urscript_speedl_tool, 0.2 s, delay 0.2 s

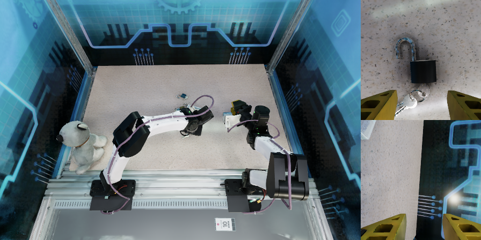R 251 793 543, -38 30 88, -7 -95 29, 31. L 50 897 473, 6 92 38, 98 3 -22, 47. Camera 946, -1 86 51, 100 1 0

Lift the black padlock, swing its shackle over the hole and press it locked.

speedl(in_tool([0.000, 0.003, 0.000, -0.01, -0.01, 0.02]), a=5) # right
rq_move(168) # right
speedl(in_tool([-0.001, 0.001, -0.003, 0.02, -0.01, 0.01]), a=5) # left
rq_move(123) # left
